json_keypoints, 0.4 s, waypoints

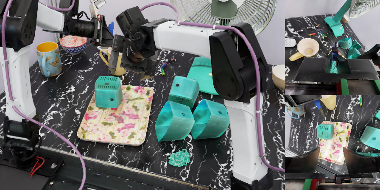R 298 102 171, 59 40 -70, 31 -91 -26, 86. L 452 202 177, 53 -80 -27, -62 -59 51, 11. Camera -475 -183 714, 76 23 -61, 30 -95 0
{"right": {"points": [227.4, 54.2, 255.7, 281.4, 150.2, 184.6, 314.4, 53.6, 157.6]}, "left": {"points": [387.9, 298.1, 210.4, 442.5, 193.1, 185.3, 461.5, 211.3, 169.6]}}

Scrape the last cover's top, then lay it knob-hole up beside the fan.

{"right": {"points": [199.9, 125.3, 207.0, 280.3, 218.8, 162.1, 319.5, 120.5, 153.2]}, "left": {"points": [387.8, 298.1, 210.3, 445.8, 196.3, 182.6, 458.2, 208.1, 172.3]}}
